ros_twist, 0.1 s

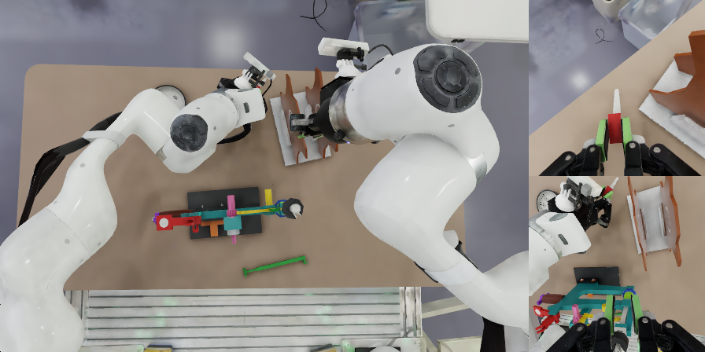R 613 -115 349, 4 21 -98, 2 -98 -21, 18. L 769 -19 85, 48 -36 -80, -57 -82 2, 14. Camera 476 10 1020, 8 -6 -99, 0 -100 6

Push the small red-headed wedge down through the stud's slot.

right_twist: {linear: {x: 0.029, y: -0.006, z: 0.031}, angular: {x: 0.38, y: -0.06, z: -0.22}}
right_gripper: {position: 0.018}
left_twist: {linear: {x: -0.032, y: -0.009, z: 0.145}, angular: {x: 0.01, y: 0.15, z: 0.01}}
left_gripper: {position: 0.000}
